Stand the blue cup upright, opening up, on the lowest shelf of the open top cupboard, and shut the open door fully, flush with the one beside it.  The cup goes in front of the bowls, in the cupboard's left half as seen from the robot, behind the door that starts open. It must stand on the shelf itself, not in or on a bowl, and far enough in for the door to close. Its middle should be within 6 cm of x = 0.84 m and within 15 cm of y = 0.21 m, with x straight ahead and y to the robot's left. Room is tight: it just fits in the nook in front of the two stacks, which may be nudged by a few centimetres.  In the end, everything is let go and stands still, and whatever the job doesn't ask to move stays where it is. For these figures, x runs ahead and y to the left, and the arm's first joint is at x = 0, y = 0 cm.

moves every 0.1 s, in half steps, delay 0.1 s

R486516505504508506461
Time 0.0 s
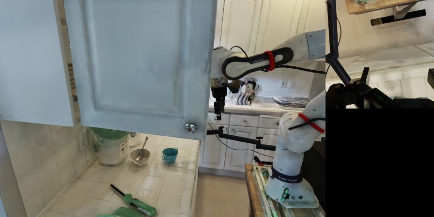C519 R575597497517598504458511410084e669516437

R471532511507516512461
R445558519515530523463
R429580526521540529472
R418596532524548533482
R416602534526550535491
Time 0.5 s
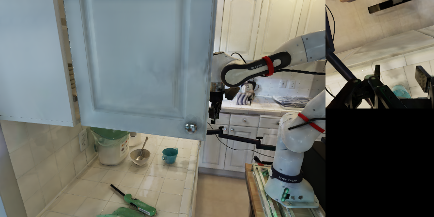C519 R567604500507599510445512417050e667515437

R416604538526552535500
R416602542528554535500
R416602544528554535500
R414602544528554535500
R412604544526552537500
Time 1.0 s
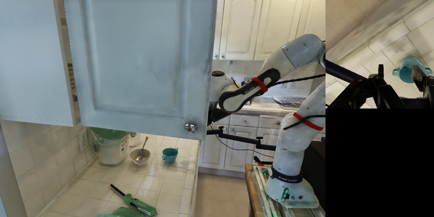C519 R550623506489595528419507442045e654512438

R408606541526552537500
R404608539524552539500
R406600535520548537500e361512625
R406582533516542539500e385516632
R394584537518544543500e388528656
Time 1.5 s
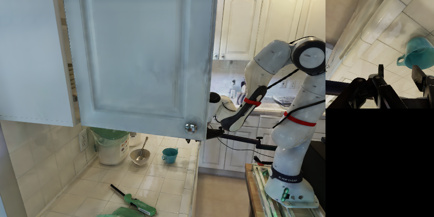C519 R540638511484587547406501465045e632511445

R388594542522548545500e381544670
R396586545520546541500e392548657
R400576539516540539500e403550641
R416554530508528530500e428542608
R441532521503516520500
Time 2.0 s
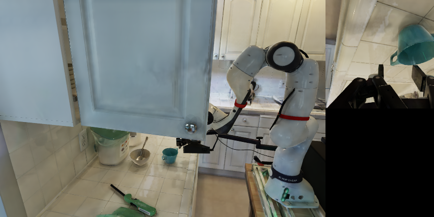C519 R528650515480577560402486485045e618515463

R465512518501508512500
R481498515502504508500
R489492513504502504500
R493492512
R496494508
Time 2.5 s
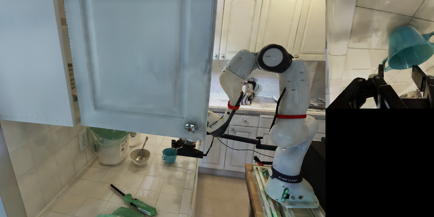C519 R523654517479576561402480490045e613518470

R498498504
hold
hold
hold
hold
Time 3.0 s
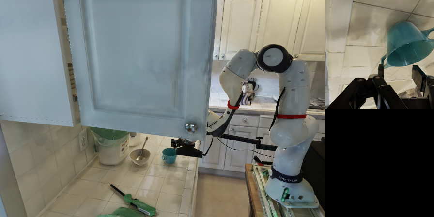C519 R523653518478575562403480490045e613518471

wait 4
R495524520500506500500
R492546538500510500500
R488568547498512500500
R485582549496510500500
R486582543496506500500
R486576535
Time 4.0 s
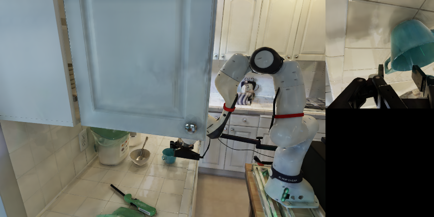C519 R522662525481574564402480495045e609523480

R489554521
R491532512
R494512504
hold
hold
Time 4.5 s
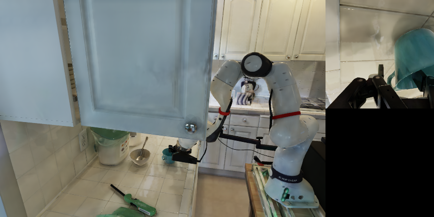C519 R520668528482575563402479496045e605529487

hold
hold
hold
hold
R502496500
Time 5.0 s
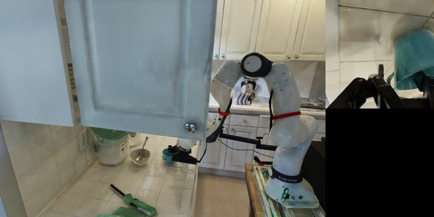C519 R520669528482575563402480496045e604529486

R502496500
R502496500500502500460
R502496500500502500460
R502498498498500500460
R502500498498500500467
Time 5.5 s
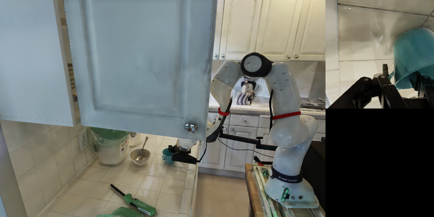C519 R520668528482575564402480496028e604529486

R504500498498500500476
R504502496498500500485
R504502496498500500493
R504502496498500500493
R502502496498500500493
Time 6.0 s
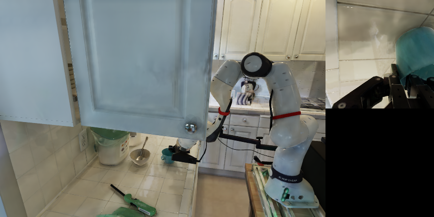C519 R520668528482575564402479496007e604529486

R502502496
R502502496
R502502498
hold
R497474490
R489448483
R476402463502492498493
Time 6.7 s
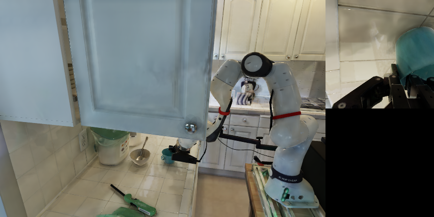C519 R520667527482576562402479498007e606527483

R463364448504482498493
R455340432506468498493
R456332424508458498493
R460332422508450496493
R464338422508448496493
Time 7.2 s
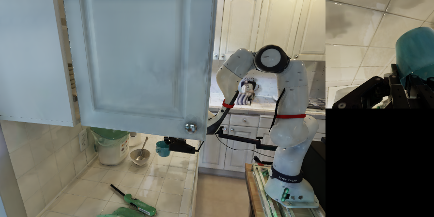C519 R509642513470577557405477481007e614518468

R464342424508446496493
R462344424510446497493
R462346422510446497493
R460348420512446497493
R458350416512444497493
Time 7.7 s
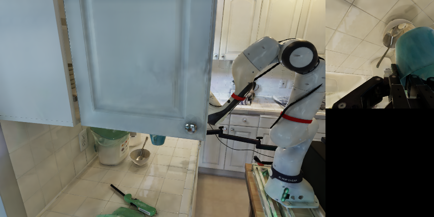C519 R500616498454576545415476454007e626512449

R456352412510444497493
R457358410508444496493
R455364410508442494493
R451370409506442492493
R447374409507444488493
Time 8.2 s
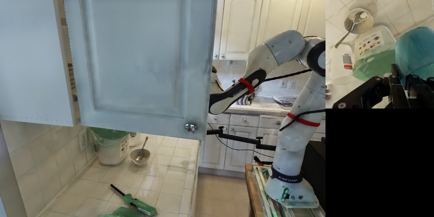C519 R491586481438573530436475428007e639511441

R441376407507444488493
R437376405507442488493
R435376403505442488493
R433378402505440486493
R431384406505442486493
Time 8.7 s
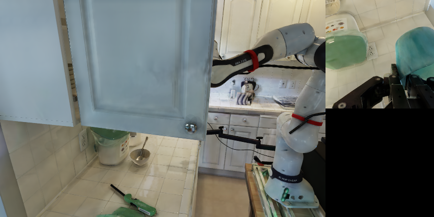C519 R482555463431572507466476409007e643510445

R427392408507444488493
R432422426507454488493
R437450441505462488493
R450486463505474488493
R461508478505482488493
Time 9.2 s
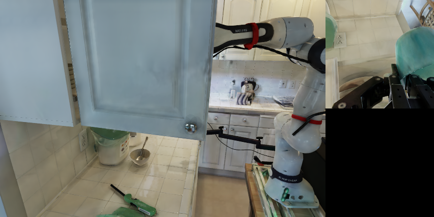C519 R475535451431572492488477403007e638510447

R471520484505488488493
R479524487503490488493
R485522485503490490493
R487522487503490490493
R487518489502492492493
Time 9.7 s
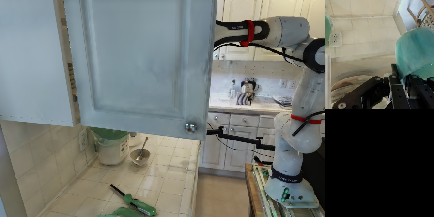C519 R473536450432573491490478403007e634510448

R488512493502494494493
R492504498
hold
hold
R506498500
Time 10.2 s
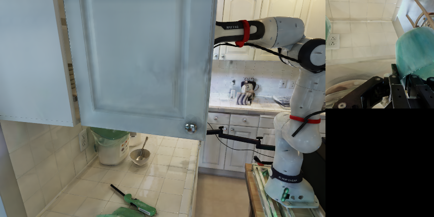C519 R470538449435575489493480402007e631511448

R506500500
R506502500
R506502500
R496502502500512500493
R486502501500522500493
R472506505500540500493
R458508504502554502493
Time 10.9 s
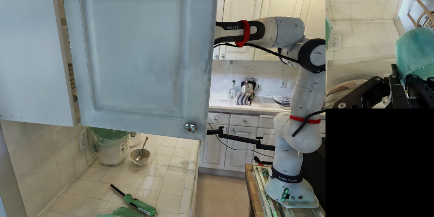C519 R470538449435576492488480403007e630511448

R444508505502566504493
R434506507500570506493
R427506510500572506493
R427506514498574504493
R425504516498568506493
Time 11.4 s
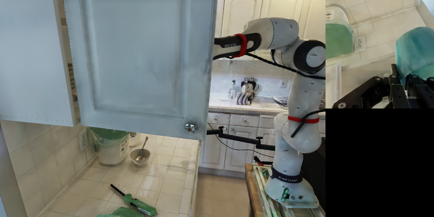C519 R464540449438577519452482414007e623512447

R423502514498560506493
R417504512498550506493
R411506510500542506493
R405508509500530506493
R401510511500518506493
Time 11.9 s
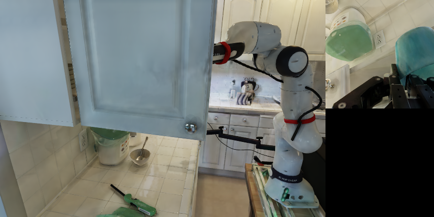C519 R454543452448576538427482434007e606518447

R411508510498510506493
R423504510500508506493
R437500509500506506493
R446502505500504504493
R460502502
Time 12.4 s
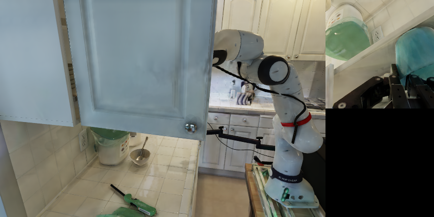C519 R442545454449576540423480439007e592527446

R472500501
R480500499
R486500497
R488500497
R490500497
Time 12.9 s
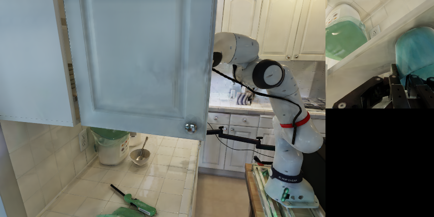C519 R439545455449576540423480440007e588530446

R490500499
R492500500
R496500502
hold
hold
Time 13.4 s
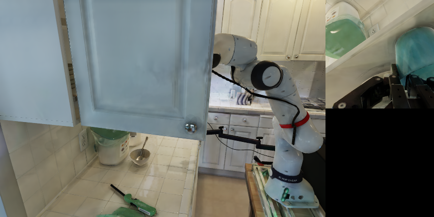C519 R438545454448576540423480439007e587531446

hold
hold
R502500502500500500538
R502500502500500500538
R502500502500500500536
R502500500500500500528
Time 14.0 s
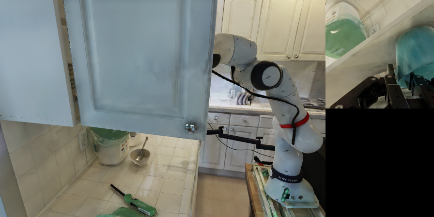C519 R438545455448576540423480439026e587531446

R502500498500500500519
R500500496500500500511
hold
hold
hold
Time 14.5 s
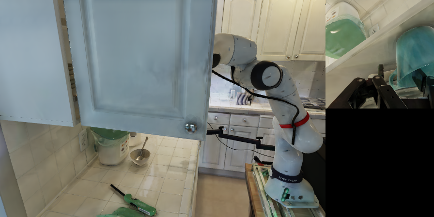C519 R438545454448576540423480439045e587531446

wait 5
R506478494508494506500
R511456487515488513500
R525432475523480519500
R542420468527476521500
R589440450525474513500
R631466437522474507500
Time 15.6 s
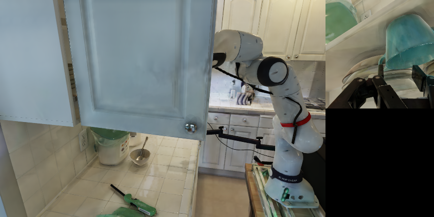C519 R438535450438566543431480431045e594526445

R666492424518472499500
R688508421516472497500
R698516424516474495500
R702522428514474495500
R700526430512474495500
